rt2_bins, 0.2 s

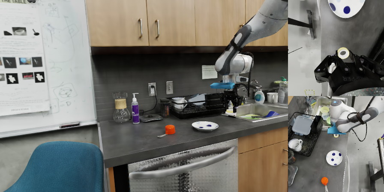R 543 -179 80, -1 0 -100, 100 4 -1, 45. Camera -111 626 305, 93 -35 -11, -36 -93 -7

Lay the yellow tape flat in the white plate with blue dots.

0 129 143 131 128 128 128 241
